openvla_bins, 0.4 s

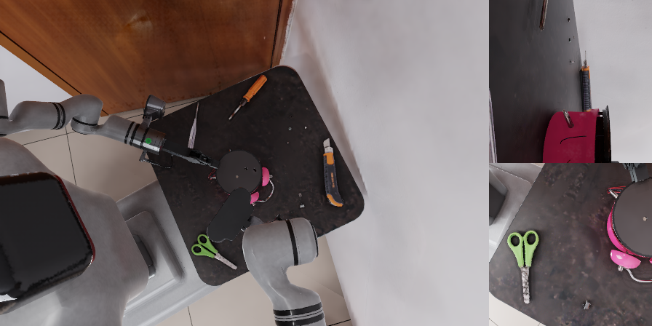R 55 156 748, 1 17 99, 59 -79 13, 22. L -74 3 860, 92 35 18, 23 -10 -97, 2. Camera 922, -1 -18 -98

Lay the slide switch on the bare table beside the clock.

131 124 114 127 128 137 86 128 128 128 128 128 128 0
